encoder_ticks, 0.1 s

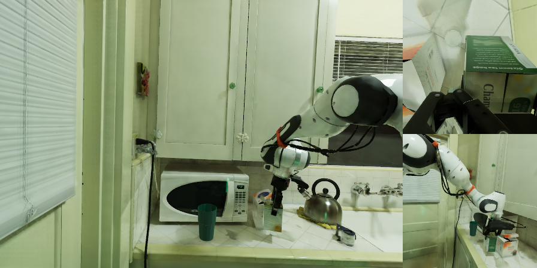R joints 1 12 -19 -118 19 132 -80, 577 -147 139, 10 14 -99, -76 64 1, 65. Camera -80 524 511, 91 -41 -4, -41 -91 4
2063,2189,1830,708,2265,3549,1137,65

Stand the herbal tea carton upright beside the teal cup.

2117,2193,1874,733,2245,3558,1227,24
